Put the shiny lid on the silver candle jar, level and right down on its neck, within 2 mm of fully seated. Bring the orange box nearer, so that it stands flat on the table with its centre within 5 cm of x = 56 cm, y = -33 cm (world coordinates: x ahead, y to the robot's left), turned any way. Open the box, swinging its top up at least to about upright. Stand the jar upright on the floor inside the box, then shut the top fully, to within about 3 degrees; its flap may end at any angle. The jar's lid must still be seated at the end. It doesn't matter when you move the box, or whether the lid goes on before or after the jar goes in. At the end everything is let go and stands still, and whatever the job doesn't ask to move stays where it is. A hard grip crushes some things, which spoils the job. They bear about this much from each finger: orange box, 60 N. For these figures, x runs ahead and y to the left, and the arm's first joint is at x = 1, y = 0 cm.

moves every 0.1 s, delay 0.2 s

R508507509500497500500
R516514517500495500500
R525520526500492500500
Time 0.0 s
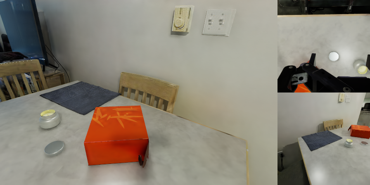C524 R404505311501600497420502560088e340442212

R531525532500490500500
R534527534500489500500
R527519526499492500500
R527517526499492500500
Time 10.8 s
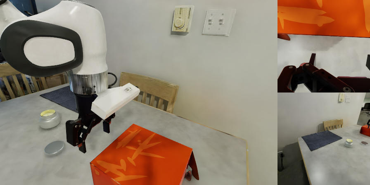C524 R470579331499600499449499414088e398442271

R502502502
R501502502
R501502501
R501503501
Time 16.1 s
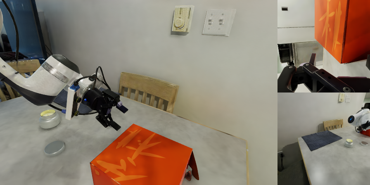C524 R490575352580536452469593519088e374473318

hold
hold
hold
hold
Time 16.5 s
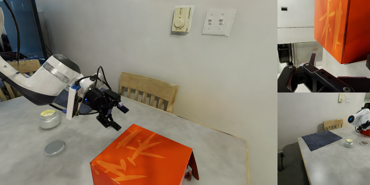C524 R490575352580536452469593518088e374473318

hold
R509499496501502500500
R518499494501504500500
R525499492500505499500
R529500492500506499500
R524500493500504499500
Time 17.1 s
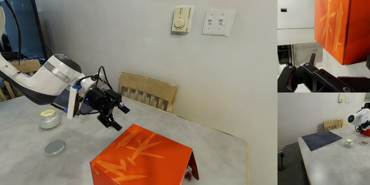C524 R492574351579537451469593519088e376473318

R518501495
R512500497
R508499499
R505497500499500500484
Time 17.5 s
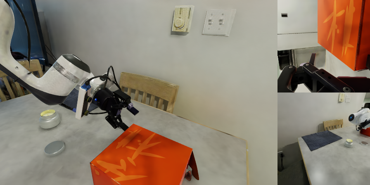C524 R498574348576537447470593521088e380475318

R505496500499499500484
R504494500500499499470
R504492499500500499480
R504489498500500499469
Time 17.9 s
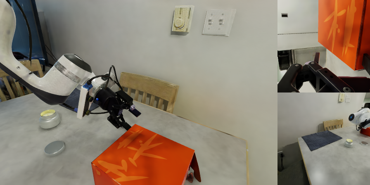C524 R500573348576537447469593521074e380475318

R505487497500500499475
R507489492500500499484
R508491488500500500494
R509494484
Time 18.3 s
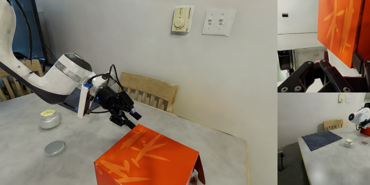C524 R500572348576537447470593521047e380475318

R508497483
R507498483
R505499487
R504499489501497500500
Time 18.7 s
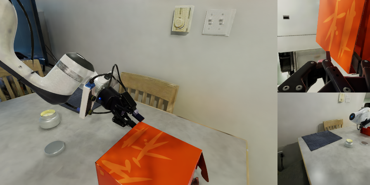C524 R503571344575536445471593521041e382475318

R504499490501496500500
R505500490501496500500
R505500489502496500500
R504499491502497500500
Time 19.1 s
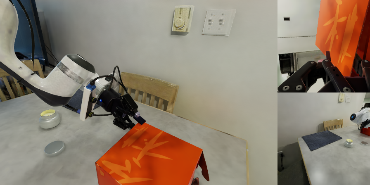C524 R504572342575536444470593520041e382475317

R503498494502497500500
R502498496503497499500
R502498497503497499500
R502498497503497499500
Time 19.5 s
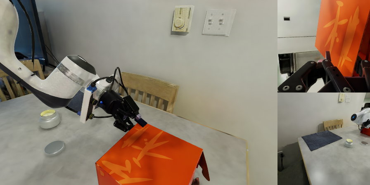C524 R504572340575535444470594519041e382475317

R502497497503497499500
R501497497502497500500
R499497498
R498498499
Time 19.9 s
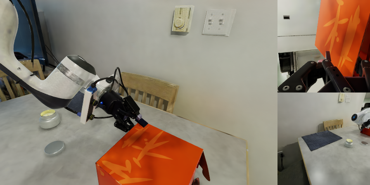C524 R505572340576535445470593520041e382475317

R498499500
hold
hold
hold
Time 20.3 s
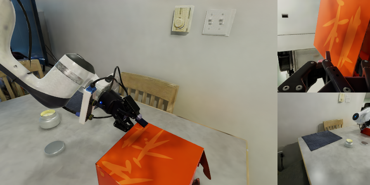C524 R505572339577537447469593521041e382472316

hold
hold
hold
hold
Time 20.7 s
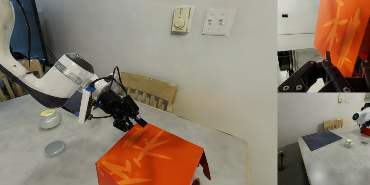C524 R504572339577537447469593520041e382472316

R498494499503504497500
R495488497505507495500
R489479493509512492500
R483471490512516491500
R479464484515518489500
R477459479516519489500
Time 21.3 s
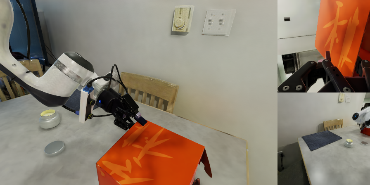C524 R504569338576535446476593527041e381471315

R475459473517519488505
R474460469517518488505
R472463466517518488505
R469466464517518488500
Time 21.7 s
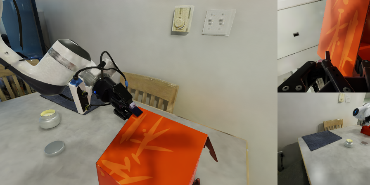C524 R501557334572534440495590544044e377466313

R467469463517518488500
R465471462517518488500
R464474460517518488500
R462477458517518487500
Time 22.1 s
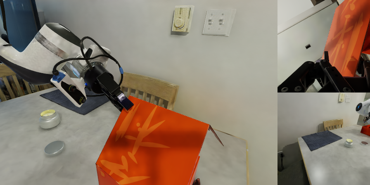C524 R496547326568533434516581557046e373457307

R461482457516517487505
R460486456516517487505
R468491468511512491500
R469494468511512490500
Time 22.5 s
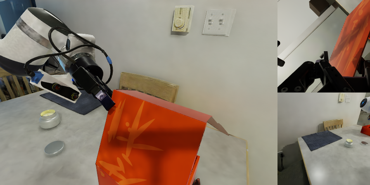C524 R487540315562534429538566565050e370449299

R469495466511512489500
R475495472508510491500
R473498470508510491500
R471501467509511490500
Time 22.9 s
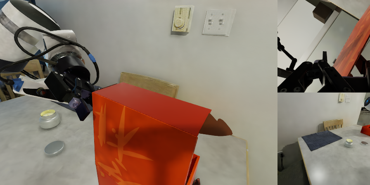C524 R480539305557535426553553566052e369444292

R470503464507510492500
R470505464505509495500
R468501485502505500509
R465497507499502503509
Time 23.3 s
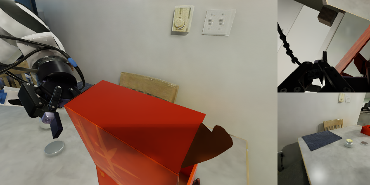C524 R473541296553535423564543564052e369441286

R467493520498500504507
R464492529497499506505
R462491532497499507505
R467490530496500507505
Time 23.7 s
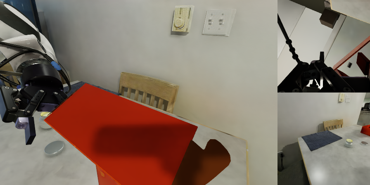C524 R465542296553536423564543564061e368439283

R471498533499498510506
R476507535502497513505
R478515537504496515505
R485512529504497513500
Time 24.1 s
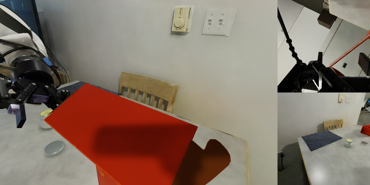C524 R457542304554536424560547565066e366439283

R486516532505496513505
R486520534506495515505
R484524540507494517500
R488518532505496513500
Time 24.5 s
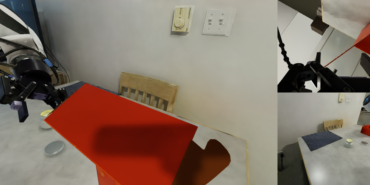C524 R451547314554546429550550571074e365439284

R489519533505495513505
R488522536505494514505
R486526541506493516500
R490519532504495512500
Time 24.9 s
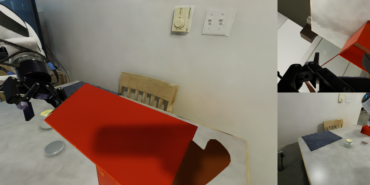C524 R446553323552557436540550577079e365439284

R489520533504495513507
R488523536505493515507
R488524536506493516506
R487526537507491518500
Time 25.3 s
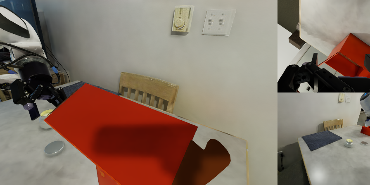C524 R442559331549566443529549582085e365440286

R486528537509490520500
R486528533510488522500
R487526528510488523500
R488524520511487524500
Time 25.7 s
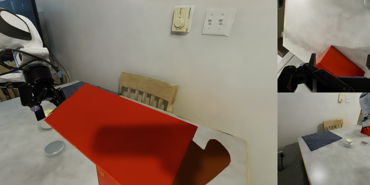C524 R438566340544576452515546587088e365441288

R488522514511487524500
R487520510512487524500
R485517508513486525500
R484515508513486525500
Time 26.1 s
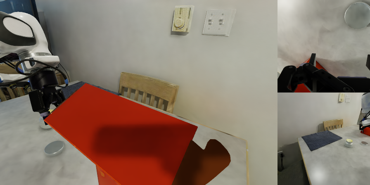C524 R435574347530589466493537593088e369441288

R485513507513487524500
R488508506511490518500
R490507506510491515500
R489506507509491514500
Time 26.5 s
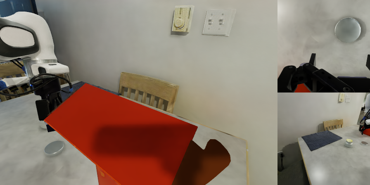C524 R432580348512597479475524594088e373441286

R489506507509491514500
R491505507508493512500
R493505506508493511500
R493506506508493512500
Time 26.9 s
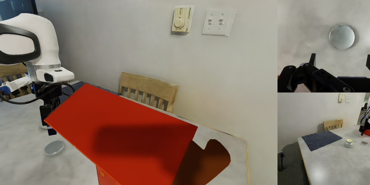C524 R430582349502599486467514593088e375441285

R493507507508493512500
R495505506506495509500
R497504505504497505500
R498503505502498503500
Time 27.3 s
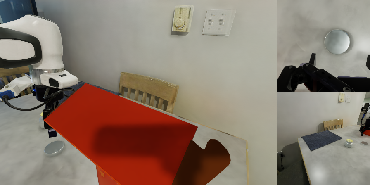C524 R428584350492599492460504591088e377441285

R497503506502498503500
R497503505502499503500
R498503505502499503500
R500502504
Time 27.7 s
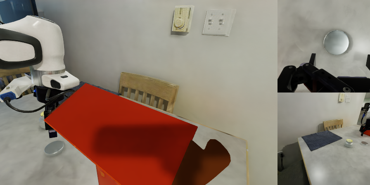C524 R427584350490599493458502591088e378441285

R501502503
R502501503
R502500504
R501500503
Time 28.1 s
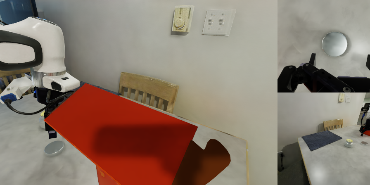C524 R427585350488599495458500591088e379441285

R501500502
hold
hold
hold
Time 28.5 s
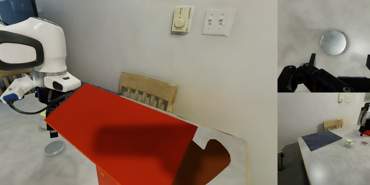C524 R427585351488599495457499590088e379442286

hold
R496512496
R493524493
R494524493
R495529492500500499493
R496527493500500498493
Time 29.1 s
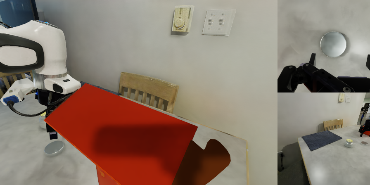C524 R426588351487599495458499591088e379443287

R496526493500500498494
R496523493
R497519494
R498513495
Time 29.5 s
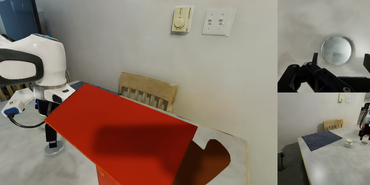C524 R425595350487599494458500591081e380445291

R499510496
R500508497
R500508498
R500509498
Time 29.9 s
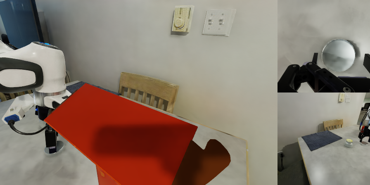C524 R424600349487599493458501591081e381448294

R500510498
R500508498
R501505499
R501503499
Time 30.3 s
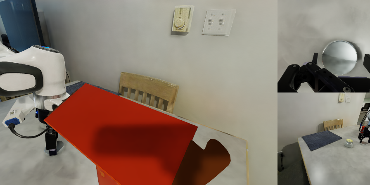C524 R424602348487599493458501591081e381449296

hold
hold
hold
R500500499501499499474
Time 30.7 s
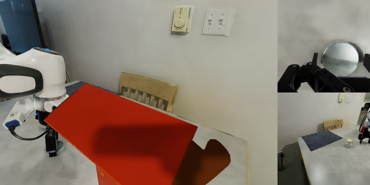C524 R424603348487599493458501591081e382449296

R500500498501499500474
R499500498501500500477
R499500498500500500487
R499499498500500500493
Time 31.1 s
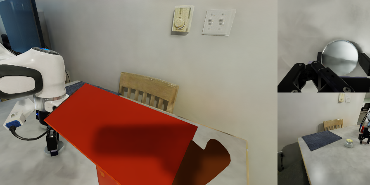C524 R424603349488599494458500591066e382449296

R498499498500500500493
R498499498500500500493
R498499498
R498499498
R499499498
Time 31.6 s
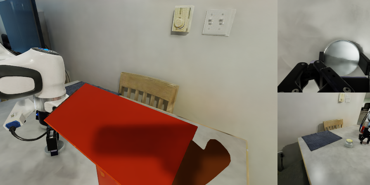C524 R424603348488599495458500591063e382449296

hold
R499485499
R500470500
R498448506500497500490
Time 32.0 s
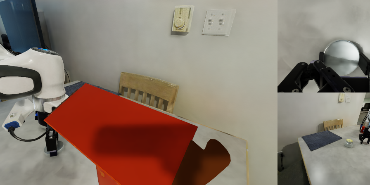C524 R424603348488599495458500591063e382449296

R496429511499495501490
R489435522497490502490
R484449532496486502490
R485468535495485502490
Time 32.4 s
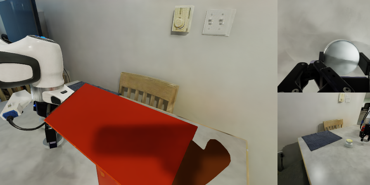C524 R424593350488599495453499588063e380445290

R487482540494483501490
R489490543494481501490
R492494542494482501490
R493495545494481501490
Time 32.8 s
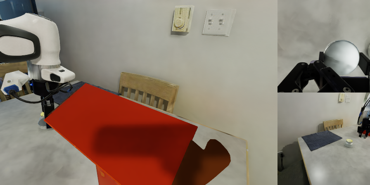C524 R417582360487599493441498580063e377442286

R494495546493480501490
R495495544493481500490
R494495546493480500490
R493494548494479500490
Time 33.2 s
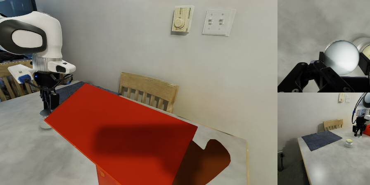C524 R412579371486598488427498568063e377445292

R494495545494480500490
R494494545494481500490
R496495542494482499490
R497496539494483499490
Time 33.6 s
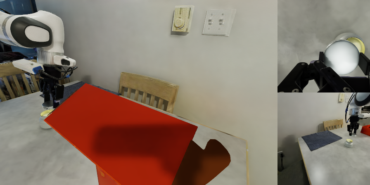C524 R408577383487598484415498553063e376450299

R499497534494486499490
R500497529494488499490
R502498525495490498490
R503498521495492498490
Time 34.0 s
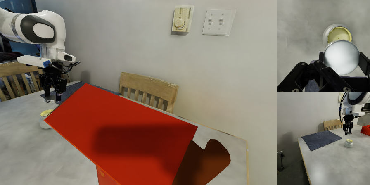C524 R404575393489597480408497539063e376456305

R503498517495493498490
R503498515496494498490
R503498514496494497490
R502497513496494497490
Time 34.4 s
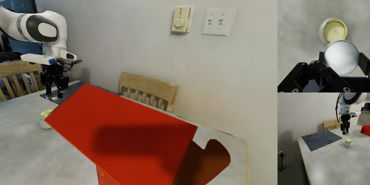C524 R403575398489597478405497532063e377459308

R502497511496495497490
R503498509496496497490
R504499506496497497490
R505499504496498497490
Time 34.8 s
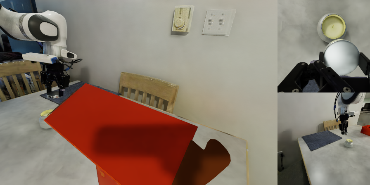C524 R402574401490597478404497528063e377462310

R505499503496499497490
R505499502496499497490
R505499502496499497490
R504499503497499497490
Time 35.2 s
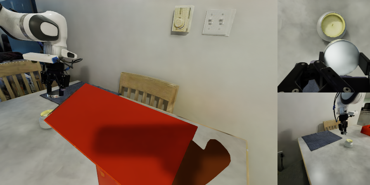C524 R402574402490597477404497526063e377463311

R503499504
R502499503
R502498501
R502498500
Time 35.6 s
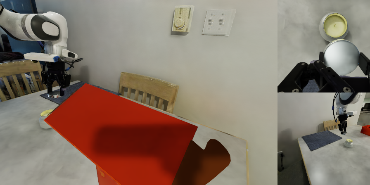C524 R403575402493596474403499524063e377464312

R501499499
hold
hold
hold
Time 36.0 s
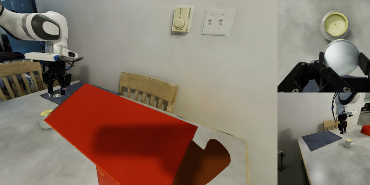C524 R404574402493596474403500525063e376465313

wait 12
R497506488
R494513477
R492518469
R492518468
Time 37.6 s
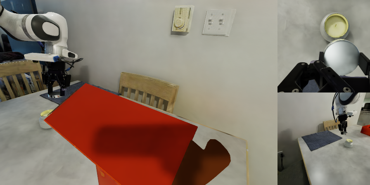C524 R403575401493596473403500526063e376465312

R493515470
R494510475
R495507480
R497506485
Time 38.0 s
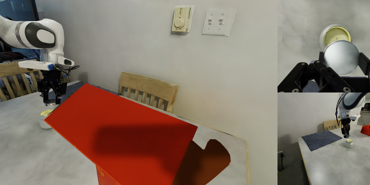C524 R401582392493596472403500526063e375461310

R498505490
R499506493
R499505496
R500506497
